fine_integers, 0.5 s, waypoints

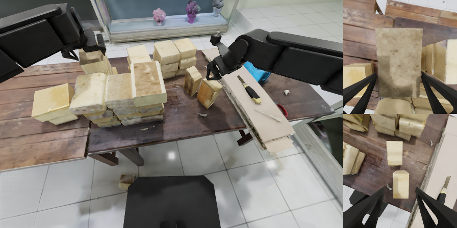R 611 -169 182, 31 20 -93, 54 -84 0, 70. L 694 333 205, 35 13 -93, 32 -95 -1, 99. Base. Camera 215 25 545, 51 -3 -86, -2 -100 2
61072,-16859,18231,-28670,-8379,-5518,6958,69419,33338,20515,-29762,-4930,-5738,9883,0,0,0

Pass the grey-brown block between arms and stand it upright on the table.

61067,-16855,18220,-28664,-8392,-5504,6982,69349,33227,17686,-29843,-5041,-5676,10000,-1,0,-3
